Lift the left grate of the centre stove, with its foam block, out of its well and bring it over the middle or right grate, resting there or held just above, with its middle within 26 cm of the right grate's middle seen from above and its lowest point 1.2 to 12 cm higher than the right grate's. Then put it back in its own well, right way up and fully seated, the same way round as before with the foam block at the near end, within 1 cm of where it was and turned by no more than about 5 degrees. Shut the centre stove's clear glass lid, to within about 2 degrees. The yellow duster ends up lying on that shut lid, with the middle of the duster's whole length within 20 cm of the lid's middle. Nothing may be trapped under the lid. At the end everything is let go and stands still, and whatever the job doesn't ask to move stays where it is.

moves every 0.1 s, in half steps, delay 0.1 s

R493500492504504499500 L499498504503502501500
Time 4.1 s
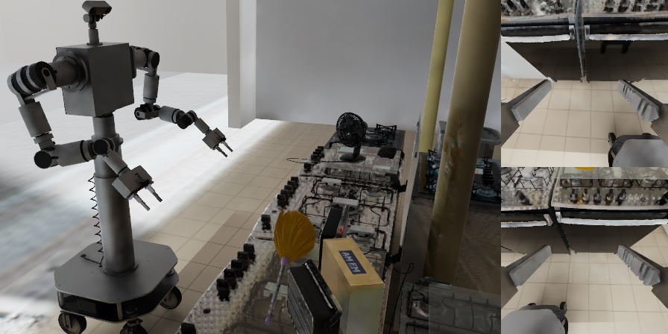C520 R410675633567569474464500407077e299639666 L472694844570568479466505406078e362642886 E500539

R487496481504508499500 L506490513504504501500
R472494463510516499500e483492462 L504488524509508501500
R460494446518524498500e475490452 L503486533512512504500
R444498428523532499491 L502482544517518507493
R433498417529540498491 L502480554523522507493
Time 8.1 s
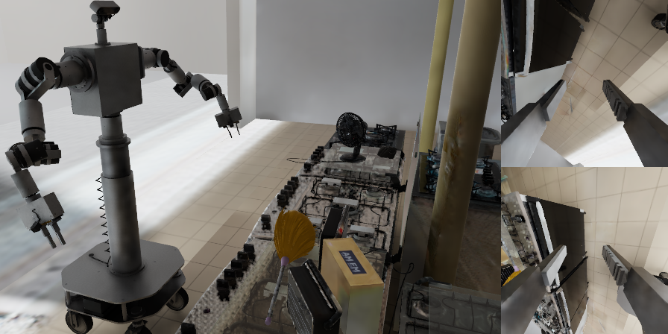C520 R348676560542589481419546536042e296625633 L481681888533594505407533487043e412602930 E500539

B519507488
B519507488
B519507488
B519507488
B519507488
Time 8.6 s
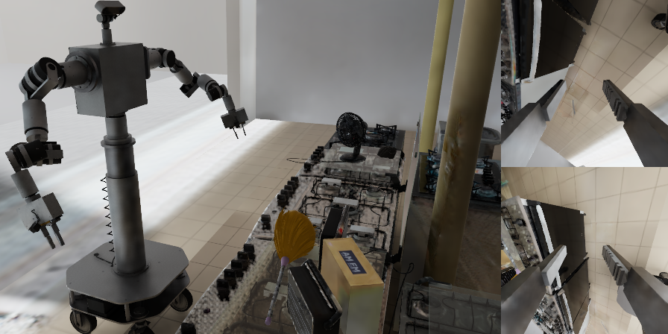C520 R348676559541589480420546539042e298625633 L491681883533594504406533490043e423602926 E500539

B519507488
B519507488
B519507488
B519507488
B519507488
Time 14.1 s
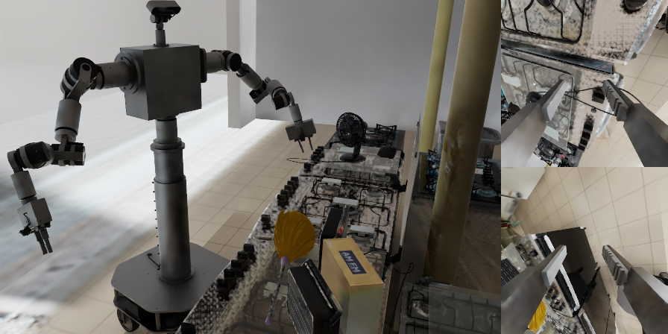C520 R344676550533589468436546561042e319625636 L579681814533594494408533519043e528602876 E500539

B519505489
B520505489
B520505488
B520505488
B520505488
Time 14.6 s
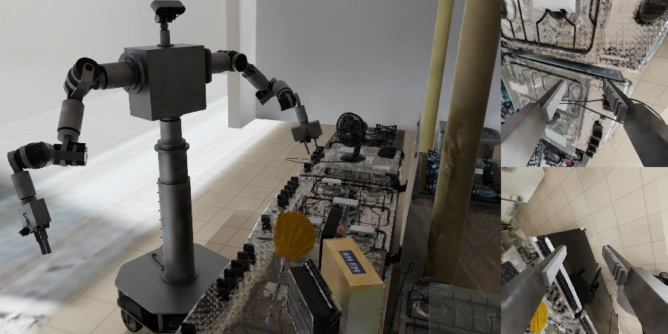C520 R344676549532589468437546563042e321625636 L586681806532594493408533521043e536602870 E500539

B519505488
B519505488
B519505488
B520505488
B520505488
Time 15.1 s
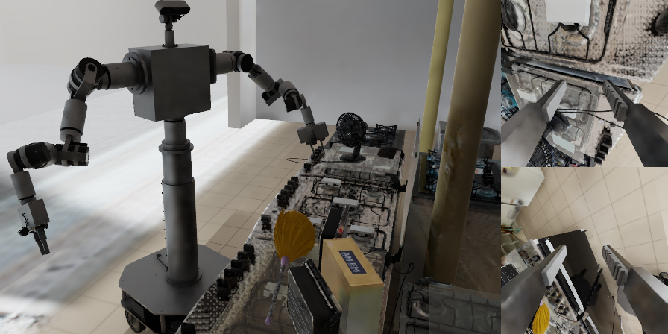C520 R343676548531589467439546565042e323625635 L593681798532594492409533524043e545602864 E500539

B520505488
B520505488
B520505489
B520505488
B520505488
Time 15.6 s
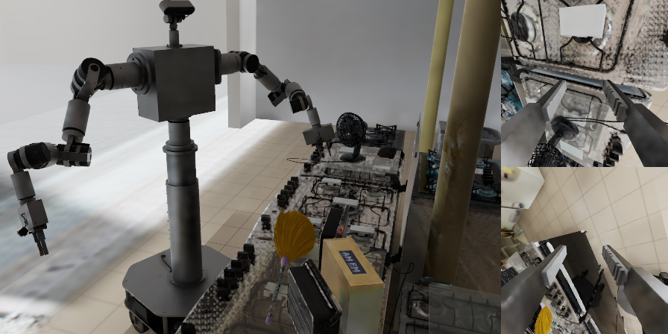C520 R342676547530589466441546567042e325625635 L600681790532594491410533527043e554602856 E500539

B519505488
B519505488
B519505488
B520505488
B520505488
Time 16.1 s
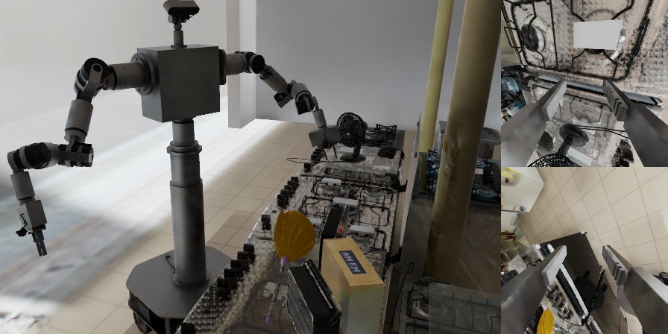C520 R342676546529589465443546569042e327625635 L606681781532594490410533529043e562602849 E500539

B520505488
B520505488
B520505488
B520505488
B519505488
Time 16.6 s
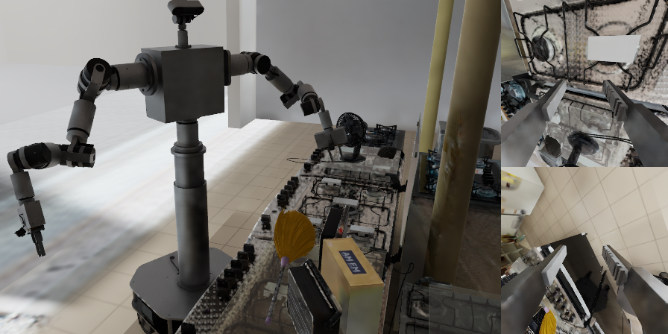C520 R341676545528589464445546570042e328625634 L612681773531594489411533532043e570602842 E500539

B519505488
B515503492
B510502495
B506501497
hold
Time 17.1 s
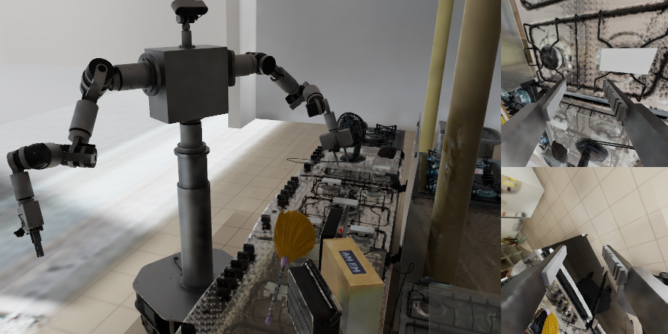C520 R340676545527589463447546571042e330625634 L616681767531594489412533534043e576602837 E501540

hold
hold
hold
E672533
E672533
E626512
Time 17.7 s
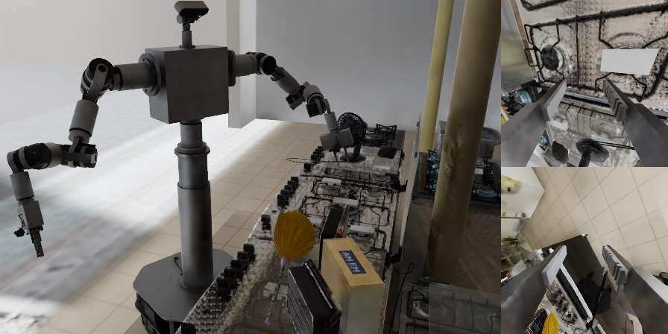C520 R340676545527589463447546571042e330625634 L616681766531594489412533534043e576602836 E514544

E555501
E512500
hold
hold
L507510494
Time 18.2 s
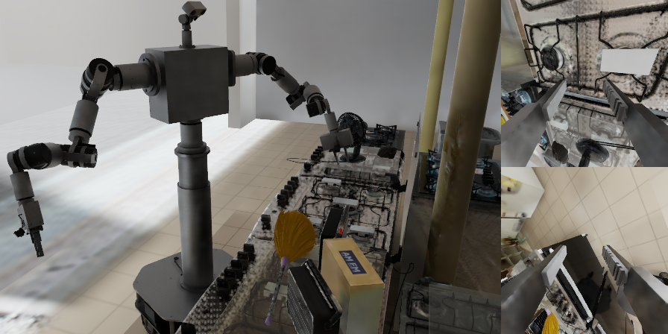C520 R340676545527589463447546571042e330625634 L616681766531594489412533534043e576603835 E534546

L513520488
L523542479
L535562469
L536576466
L537582468
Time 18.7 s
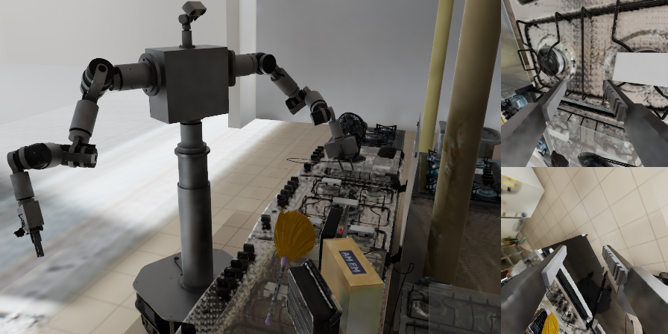C520 R341676545527589463447546571042e330625634 L623692762532594489412534534043e575608829 E534546

L529572477
L521562487
L516542491
L508530493
L505514494
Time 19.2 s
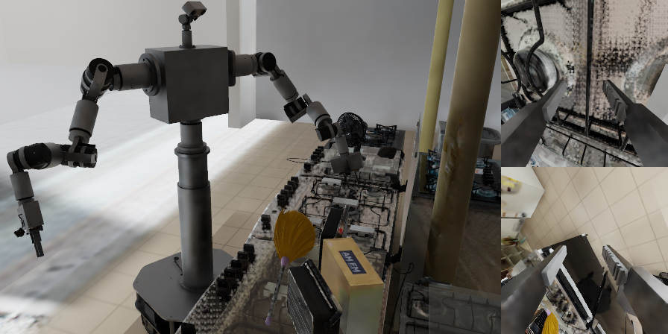C520 R340676545527589463447546571042e330625634 L630708758532594488412534533043e573615817 E534546

hold
hold
hold
hold
L494500502501502502483
L490502503501502502483
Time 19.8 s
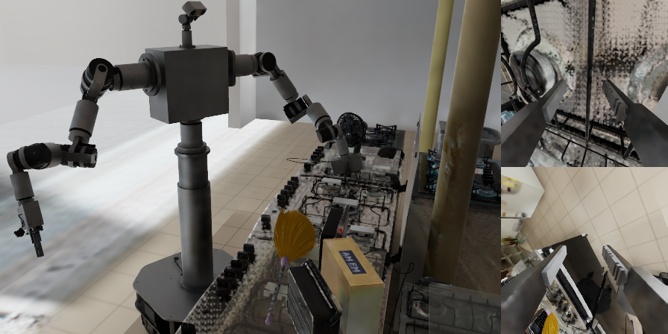C520 R340676545527589463447546571042e330625634 L629709757531594488412533534031e573615816 E534546

L494502502500500500469
L500500500500500500473
L500500500500500500493
hold
hold
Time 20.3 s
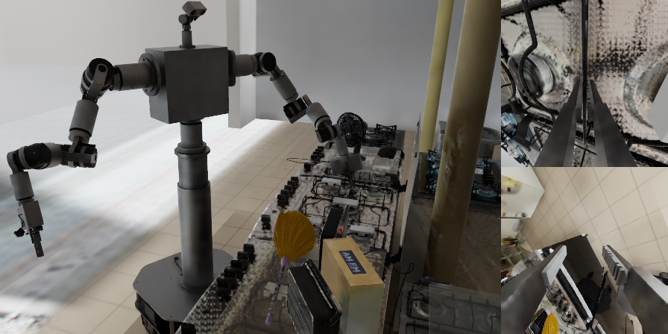C520 R340676545527589463447546571042e330625634 L629710757531594488412533534005e573615817 E534546

hold
L501488502
L500476500
L502454499
L502434499
L495432483
L486438467
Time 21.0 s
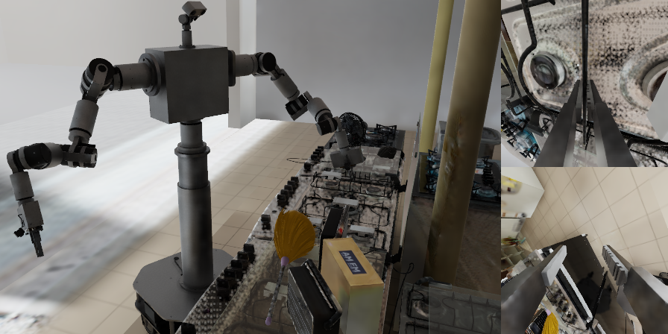C520 R340676545527589463447546571042e330625634 L628699757531594488412533535005e575612819 E534546

L475462437
L466486412
L457498398
L459498395
L456498394
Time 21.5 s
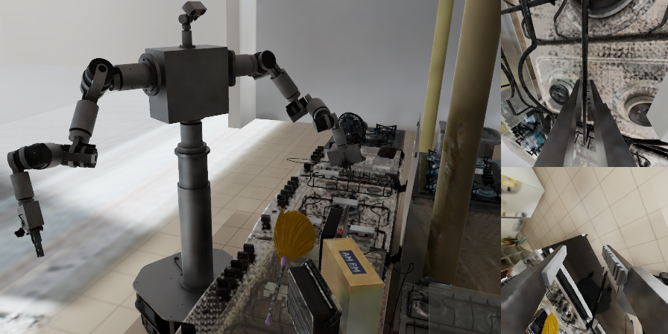C520 R341676545527589463447546571042e330625634 L620692737531594489412533534005e574613805 E534546

L456498394
L456498392
L456498394
L464496406
L465498418
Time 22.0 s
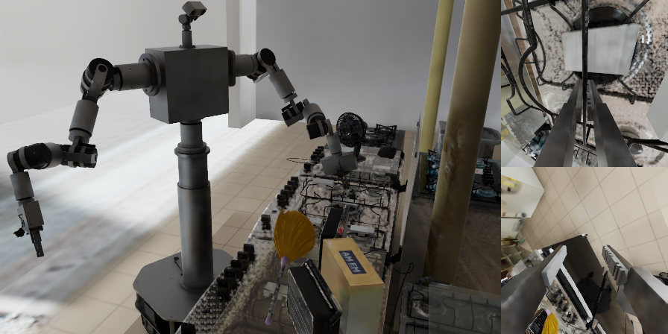C520 R340676545527589463447546571042e330625634 L609692710531594489412533534005e568614780 E534546

L477496444
L488498468
L493498483
L498498494
hold
